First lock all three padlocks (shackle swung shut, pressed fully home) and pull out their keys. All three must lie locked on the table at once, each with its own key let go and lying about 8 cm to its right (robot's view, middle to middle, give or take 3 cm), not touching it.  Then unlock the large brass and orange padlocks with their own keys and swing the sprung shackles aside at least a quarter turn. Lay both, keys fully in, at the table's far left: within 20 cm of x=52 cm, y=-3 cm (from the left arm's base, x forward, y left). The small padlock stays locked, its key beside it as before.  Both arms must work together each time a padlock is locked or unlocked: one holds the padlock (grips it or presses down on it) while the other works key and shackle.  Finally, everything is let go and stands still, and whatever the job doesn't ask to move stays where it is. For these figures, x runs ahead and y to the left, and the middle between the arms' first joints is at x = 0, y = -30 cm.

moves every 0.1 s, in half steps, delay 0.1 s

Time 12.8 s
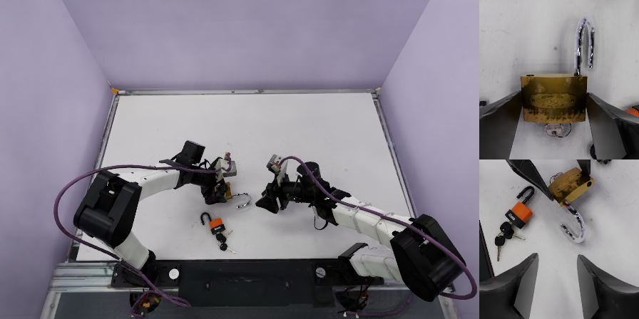C559 R514712340414543526541531586044 L488727354573568507516493402067

R478496488500492508500 L531442486510552470490
R478500488498492507500 L529442485510554470490
R478498488498490509500 L525444480507556469490
R478494490500492506500 L527442479503548470490
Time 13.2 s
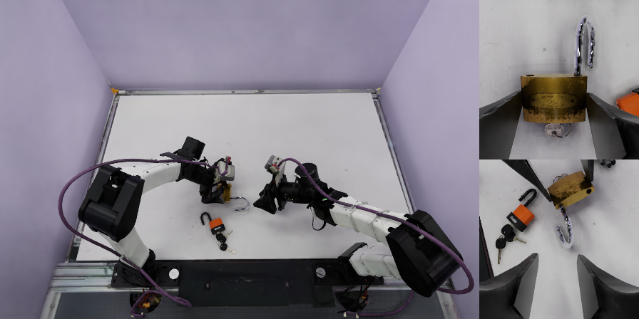C559 R512713340413542525540532586044 L488726353574567494495496400067

R482494489500492506500 L528444483502536470490
R486490488500492506500 L528444483498524471490
R489490491499494504500 L530444487496516472490
R490494488499494504500 L534444494495510470490
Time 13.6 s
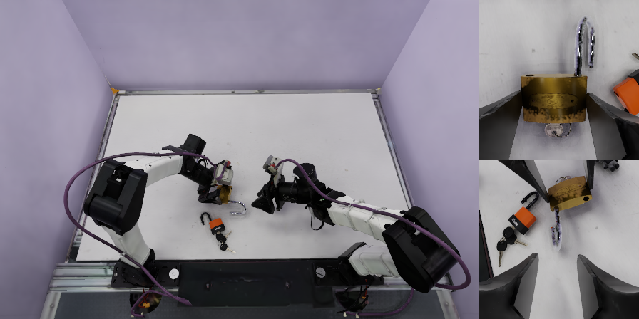C559 R510713340412540524538532587044 L488726351573566484480498402067

R492496488497494503500 L533442498495508470490
R493496490499496502500 L533446498496506472490
R496498493 L528456496495504476490
R497498497 L522468489494504481490
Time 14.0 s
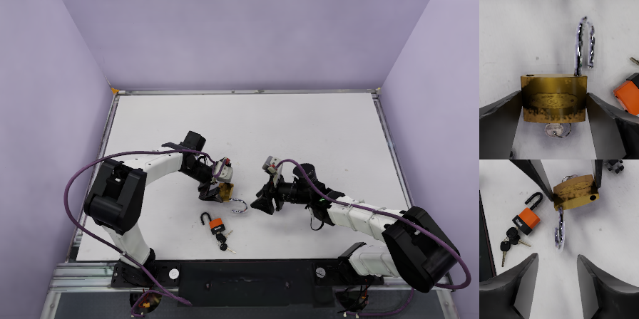C559 R509712339411539522536533587044 L490722352576563483478500403067

L515478487493504485490
L511482488495502489490
L508486491498502492490
L505492496
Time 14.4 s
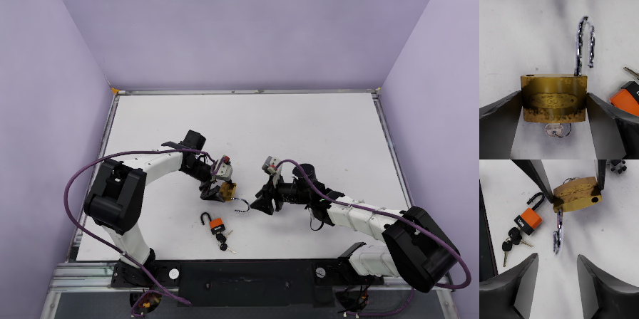C559 R509712339411539522536533587044 L492720351579557480476499403067

L502494499
hold
hold
hold
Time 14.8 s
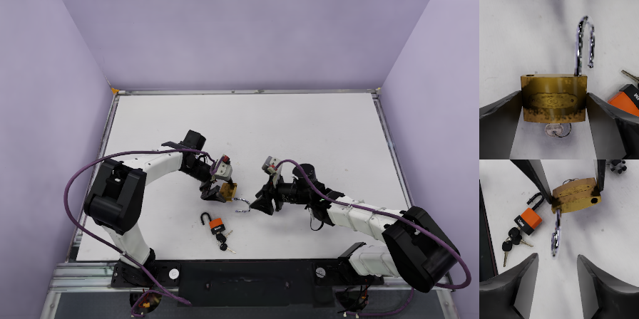C559 R509712339411539522536533587044 L492719351580556479476499403067

hold
hold
hold
hold
